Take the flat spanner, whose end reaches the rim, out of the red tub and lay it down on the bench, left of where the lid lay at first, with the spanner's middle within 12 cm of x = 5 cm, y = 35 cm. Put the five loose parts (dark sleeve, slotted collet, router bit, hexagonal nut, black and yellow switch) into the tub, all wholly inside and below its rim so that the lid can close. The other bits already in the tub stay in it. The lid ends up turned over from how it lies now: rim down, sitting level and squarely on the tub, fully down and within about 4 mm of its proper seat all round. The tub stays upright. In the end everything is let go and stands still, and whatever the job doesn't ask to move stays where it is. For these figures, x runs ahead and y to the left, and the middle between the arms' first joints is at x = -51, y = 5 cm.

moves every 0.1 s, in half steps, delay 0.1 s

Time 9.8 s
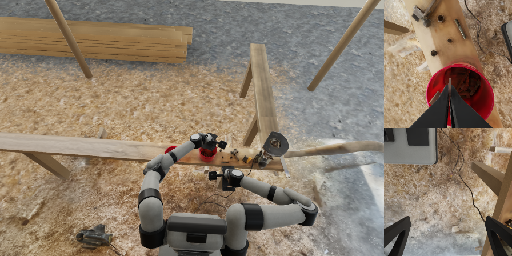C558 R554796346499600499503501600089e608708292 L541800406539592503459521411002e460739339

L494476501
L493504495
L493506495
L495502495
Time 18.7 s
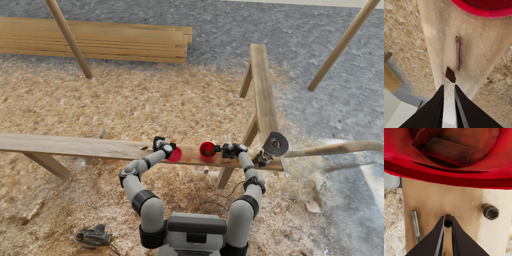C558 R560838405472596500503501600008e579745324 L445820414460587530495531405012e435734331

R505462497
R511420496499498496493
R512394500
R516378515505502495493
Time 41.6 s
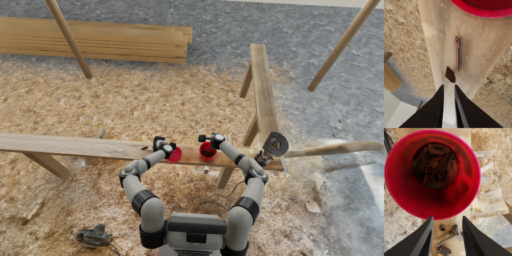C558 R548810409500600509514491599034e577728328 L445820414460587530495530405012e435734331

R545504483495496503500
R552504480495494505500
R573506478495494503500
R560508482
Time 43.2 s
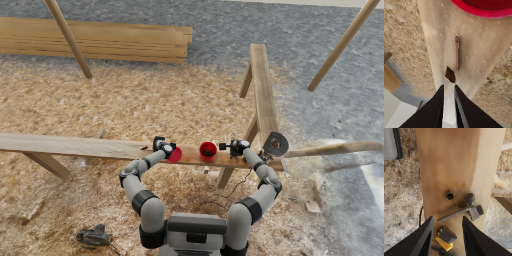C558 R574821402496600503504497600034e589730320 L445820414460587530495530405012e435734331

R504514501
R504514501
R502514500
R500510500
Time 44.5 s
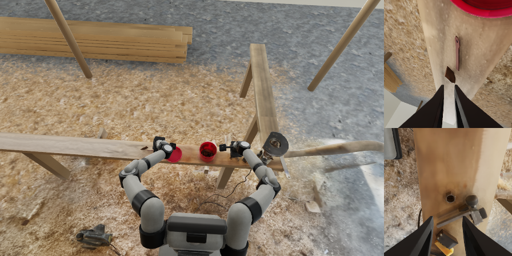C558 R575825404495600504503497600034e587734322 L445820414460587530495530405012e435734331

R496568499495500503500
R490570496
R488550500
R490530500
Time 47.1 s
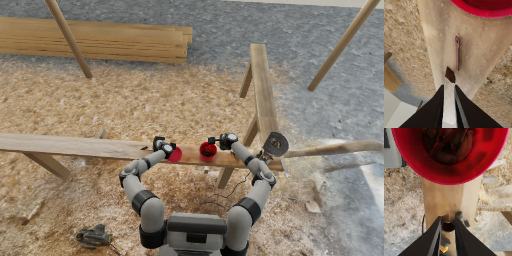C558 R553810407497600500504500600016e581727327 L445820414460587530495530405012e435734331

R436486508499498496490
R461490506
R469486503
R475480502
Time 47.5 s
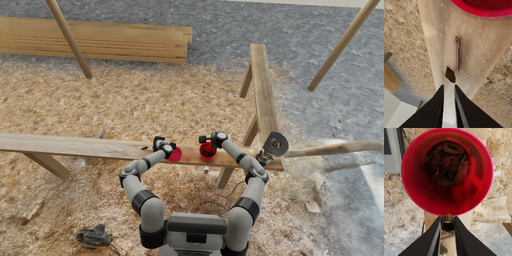C558 R542809408498600500502500600016e575727330 L445820414460587530495530405012e435734331

R477478502
R475480502
R480486499
R486488500
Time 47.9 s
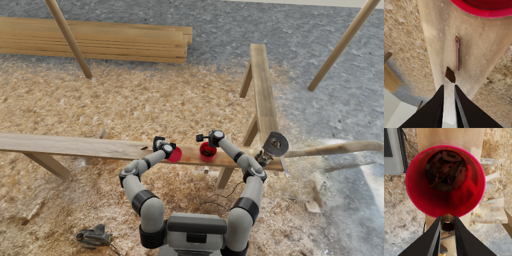C558 R538806409499600500503500600016e573726331 L445820414460587530495530405012e435734331

R488490500
R490490500498500498490
R494490499
R494490499
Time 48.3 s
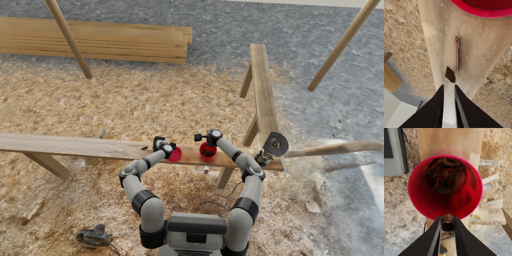C558 R536805409499600500503500600016e572726332 L445820414460587530495530405012e435734331

R492490499
R494492499
R498494500
R502496498
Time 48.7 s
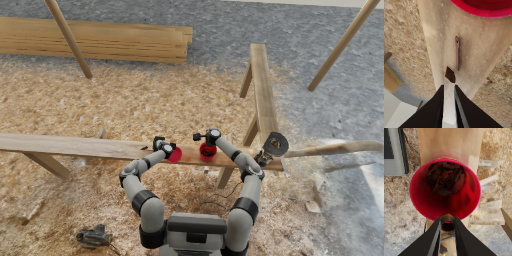C558 R535804409499600500503500600016e571725332 L445820414460587530495530405012e435734331

R502496498
R502496498
R502496498
hold
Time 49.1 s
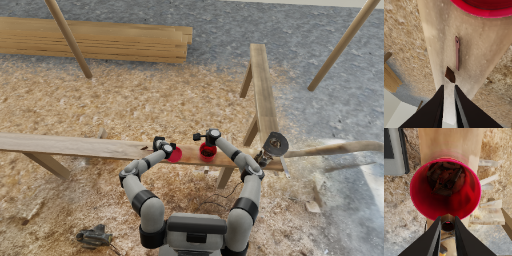C558 R535803409499600500503500600016e571725332 L445820414460587530495530405012e435734331

hold
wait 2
R496530497
R493560495
R489568492
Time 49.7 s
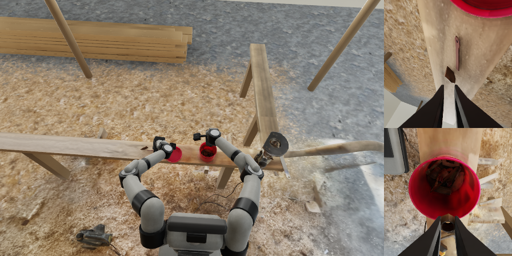C558 R535806410501600500503500600016e570727332 L445820414460587530495530405012e435734331

R489576490
R490576496
R490558496
R492556497
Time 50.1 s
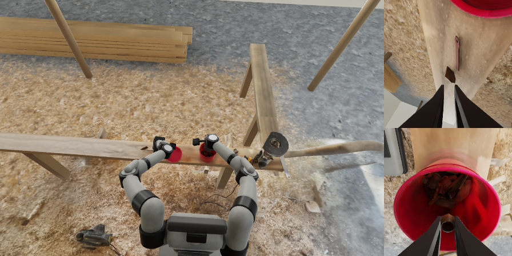C558 R535821407501600498503502600016e566734333 L445820414460587530495530405012e435734331

R493562503
R494554501
R491544492
R490518498502500502514
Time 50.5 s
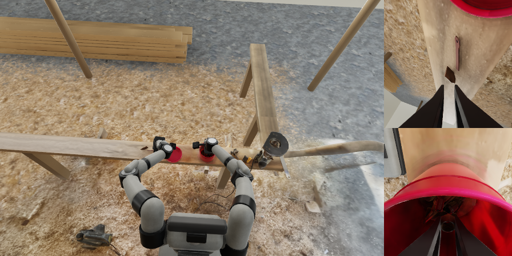C558 R535830407502600498503502600016e562738333 L445820414460587530495530405012e435734331

R491506503502500500511
R494506499500500500509
R494504499
R498504498
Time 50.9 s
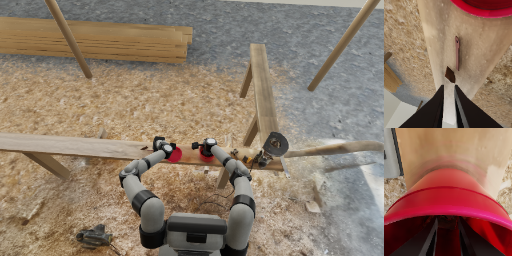C558 R533830408502600499502501600025e561739333 L445820414460587530495530405012e435734331

R500504498
R498464498
R500424500
R508400503
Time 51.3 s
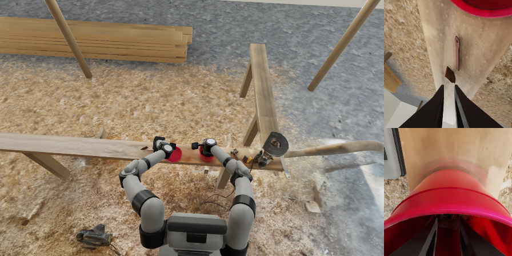C558 R533826406501600498502502600025e564737333 L445820414460587530495530405012e435734331

R521392510502502498500
R551436500501510492539
R570478493502516490539
R575498490500518490525
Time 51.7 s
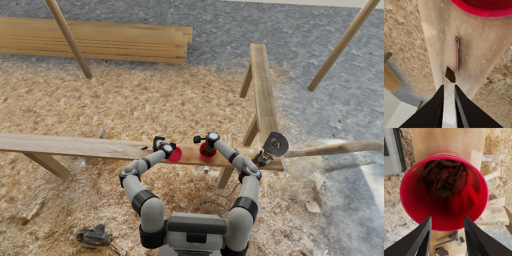C558 R540810408505600501508498600058e571729332 L445820414460587530495530405012e435734331

R577504486500518488506
R571500489500516488500
R566500491502514490500
R570498493502516490500
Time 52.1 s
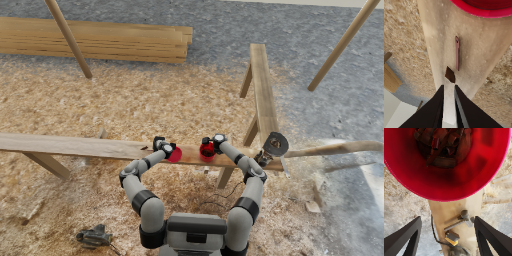C558 R555812405513599499520498598063e575728330 L445820414460587530495530405012e435734331

R576496494502516488500
R572498494502514488500
R576498496502516488500
R580498495502518488500
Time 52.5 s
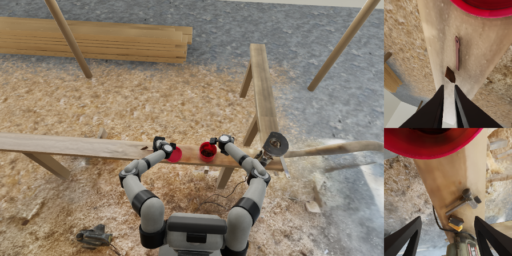C558 R568813404520598498530496595063e578727328 L445820414460587530495530405012e435734331

R578496495502516488500
R576504494504516487500
R576512494504518487500
R568514495502516488500
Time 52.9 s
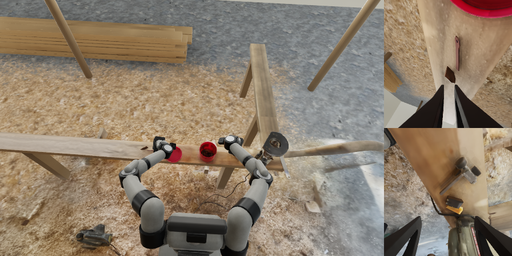C558 R583813403528596497540491591063e580727327 L445820414460587530495530405012e435734331

R541512495499510492500
R523518498501506496500
R510524502502502498500
R510530500500502498500
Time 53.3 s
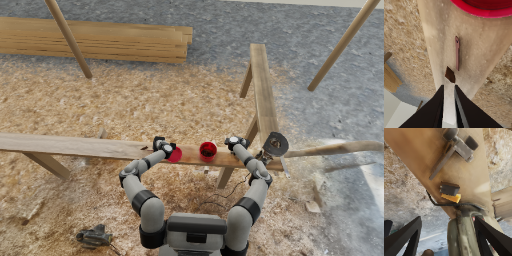C558 R590816402532594496545488588063e579729327 L445820414460587530495530405012e435734331

R515528496500504498500
R508520501
R504514503
R504512503500500498500
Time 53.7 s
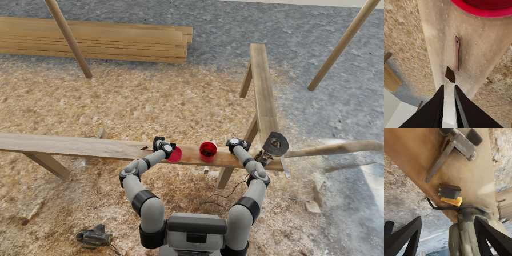C558 R593821401533594495547488587063e578732328 L445820414460587530495530405012e435734331

R504510503
R500510502
R502510502
R504510503
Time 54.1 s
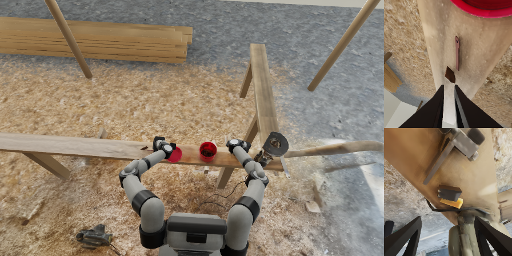C558 R594823401534594495547488587063e577733328 L445820414460587530495530405012e435734331

R504506503500502500500
hold
R495500503
R496500501
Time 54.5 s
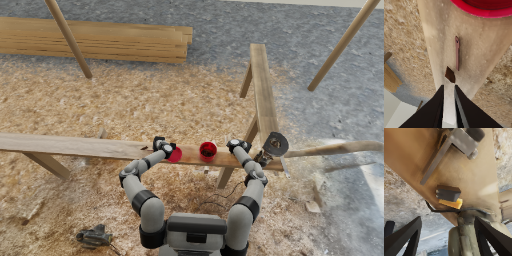C558 R595823401535594494548488587063e576734328 L445820414460587530495530405012e435734331

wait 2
R506524501
R514546502497502504500
R521562495
R516566490495500503500
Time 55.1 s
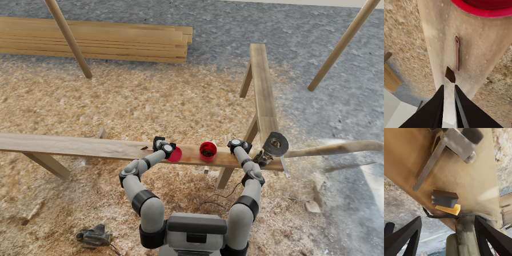C558 R598830402533594493550489586063e573737330 L445820414460587530495530405012e435734331

R505548495
R499532496
R498518502
R498512502
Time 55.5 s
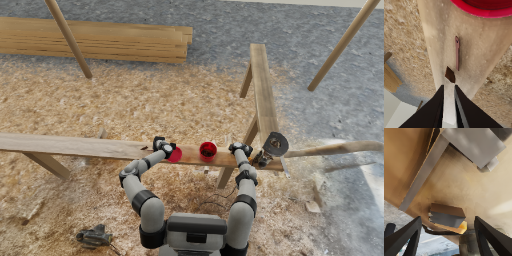C558 R600837401532594492549490587063e568741331 L445820414460587530495530405012e435734331

R500508498500500500460
R500506498500500500460
R500502500500500498460
R500502500500500498463
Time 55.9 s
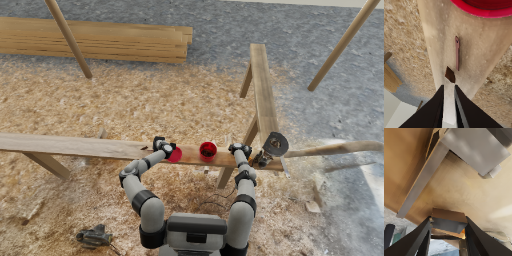C558 R600838401532594493549490587038e567743331 L445820414460587530495530405012e435734331

R498500500500500500463
R498502500500500500463
R498490500
R494480501
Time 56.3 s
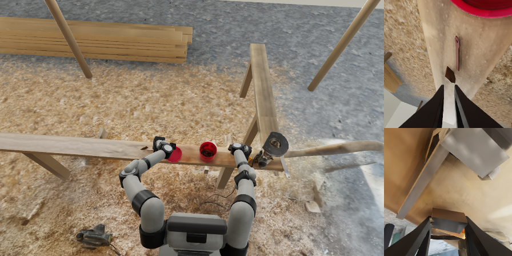C558 R599838401533594493548490587038e568741331 L445820414460587530495530405012e435734331

R489442504501500504490
R488410508503498507490
R476394522507496507490
R453404525507496509490
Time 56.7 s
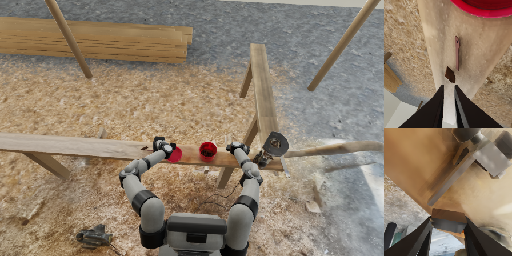C558 R594826401528596494547491588034e573734330 L445820414460587530495530405012e435734331

R433446511502494511467
R422472507500494510467
R426482504499496508467
R455488503499496506490
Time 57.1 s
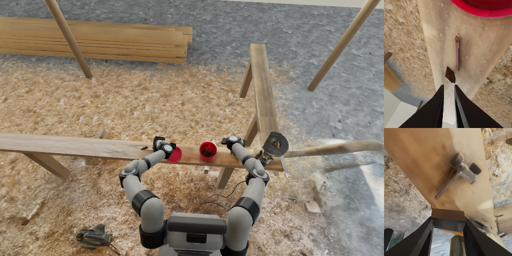C558 R581819403523597496545493589034e576728329 L445820414460587530495530405012e435734331

R446484509501494508490
R436480510501496508490
R423478510500496510490
R440482508501494508490
